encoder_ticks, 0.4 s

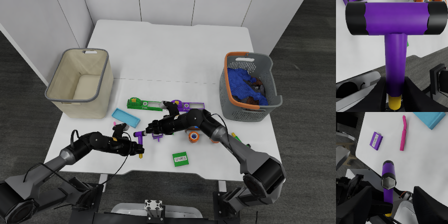R joints 41 89 -70 40 48 2, 234 31 254, 6 72 -69, 32 -67 -67, 49. L joints -29 65 -34 -46 43 2, 167 86 187, 15 -64 -75, -13 -76 63, 18. Camera -98 -29 973, 51 1 -86, 5 -100 2
2510,3064,1253,2508,2597,2073,49,1715,2787,1657,1528,2535,2068,18

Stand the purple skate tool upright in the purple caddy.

2509,3067,1247,2524,2600,2070,50,1711,2791,1641,1523,2543,2090,3
